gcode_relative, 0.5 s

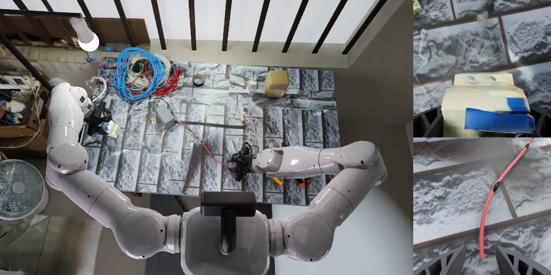R 305 -52 22, 16 59 -79, 96 -28 -1, 27. L 429 470 112, -6 -25 -97, -97 23 0, 50. Camera -23 48 1292, 34 1 -94, 3 -100 0

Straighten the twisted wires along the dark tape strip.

T1 G91 G1 X2.3 Y6.5 Z-7.2 A-0.1 B0.1 C-0.1 S27.0
T2 G91 G1 X0.0 Y0.0 Z0.0 A0.0 B0.0 C0.0 S7.0
